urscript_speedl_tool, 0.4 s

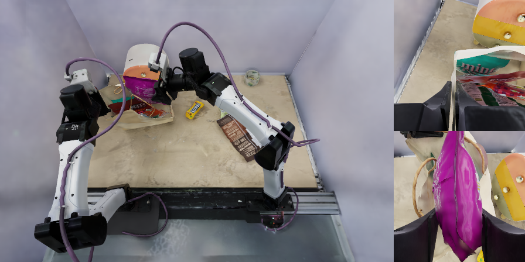R -149 515 444, -94 30 17, 14 -11 98, 51. L -365 565 433, -26 41 87, 95 -5 31, 4. Camera 857, 0 88 48, 100 0 0

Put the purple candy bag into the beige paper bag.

speedl(in_tool([-0.001, 0.000, -0.001, 0.00, -0.01, 0.01]), a=5) # right
rq_move(124) # right
speedl(in_tool([0.000, 0.000, 0.000, 0.00, 0.00, 0.00]), a=5) # left
rq_move(255) # left
